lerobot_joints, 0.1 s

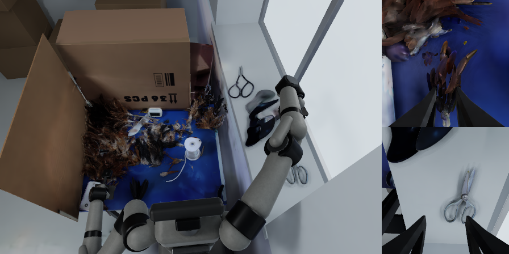R joints -105 39 -115 -41 61 70 -70, 386 -465 415, -9 0 -100, 4 -100 0, 43. L joints 43 51 37 -133 19 64 -34, 284 404 48, 33 -7 -94, -23 -97 -1, 21. Camera -136 -5 1282, 53 -4 -85, -9 -100 -1
{"right_j1.pos": -104.8, "right_j2.pos": 38.6, "right_j3.pos": -115.1, "right_j4.pos": -40.9, "right_j5.pos": 60.5, "right_j6.pos": 70.4, "right_j7.pos": -69.7, "right_grip.pos": 48, "left_j1.pos": 42.9, "left_j2.pos": 50.7, "left_j3.pos": 36.8, "left_j4.pos": -132.7, "left_j5.pos": 19.1, "left_j6.pos": 64.4, "left_j7.pos": -34.5, "left_grip.pos": 23}

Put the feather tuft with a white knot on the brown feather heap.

{"right_j1.pos": -104.8, "right_j2.pos": 38.6, "right_j3.pos": -115.1, "right_j4.pos": -40.9, "right_j5.pos": 60.5, "right_j6.pos": 70.4, "right_j7.pos": -69.7, "right_grip.pos": 49, "left_j1.pos": 37.7, "left_j2.pos": 51.8, "left_j3.pos": 39.8, "left_j4.pos": -134.4, "left_j5.pos": 21.8, "left_j6.pos": 71.8, "left_j7.pos": -36.9, "left_grip.pos": 0}
